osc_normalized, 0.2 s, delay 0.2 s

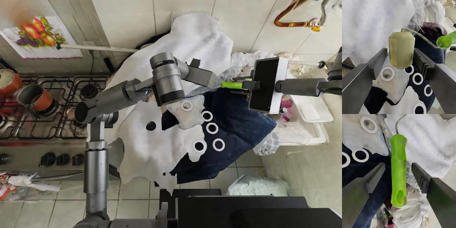R 472 -87 392, 58 38 -72, 80 -9 60, 44. L 493 52 404, 49 -41 -77, -48 -87 15, 40. Camera 83 159 893, 47 0 -88, 0 -100 0

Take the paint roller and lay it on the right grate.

[-0.033, -0.023, 0.035, -0.003, 0.003, -0.002, -1.00, 0.000, 0.000, 0.000, 0.000, 0.000, 0.000, 0.35]
